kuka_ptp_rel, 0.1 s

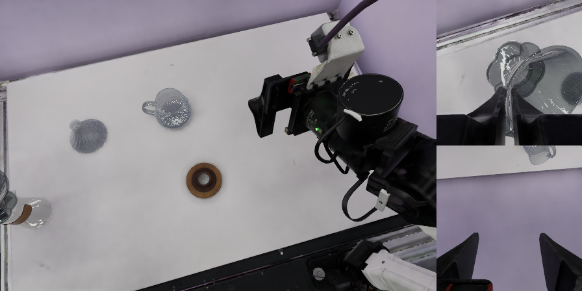R joints 27 72 84 -37 13 17, 340 -160 359, 90 21 -39, -15 97 17, 89. L joints 8 81 88 -68 -37 -57, 295 430 269, 29 66 -69, 95 -29 12, 5. Camera 138 -3 781, 31 -8 -95, -25 -97 0

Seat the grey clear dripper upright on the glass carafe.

L: PTP_REL {A1 1.66, A2 -0.37, A3 -0.76, A4 0.64, A5 1.50, A6 -2.23}
L: GRIP(0.0)
